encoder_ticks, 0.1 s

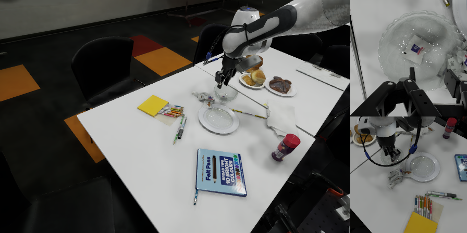R joints -8 50 -4 -81 2 134 -16, 716 -145 79, 2 -3 -100, -4 100 -3, 46. Camera 256 525 603, 54 -45 -71, -57 -82 9
1956,2620,2003,1121,2073,3568,1871,46

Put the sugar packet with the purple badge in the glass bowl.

1958,2604,2023,1097,2031,3581,1756,37
